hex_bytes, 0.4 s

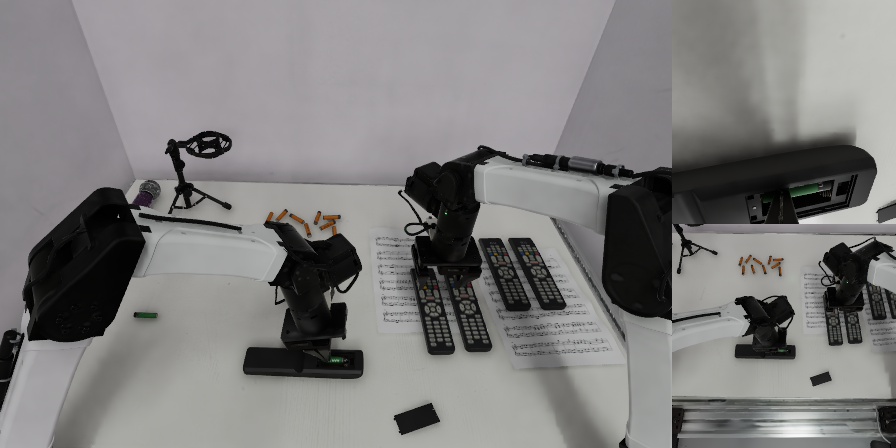R 198 578 510, 1 100 4, -100 1 -2, 62. L -6 638 400, 23 97 -6, 97 -23 -5, 0. Camera 670, 1 65 76, 100 -2 0

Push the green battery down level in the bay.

80080080080080080057B8358CE60673788B863FFF
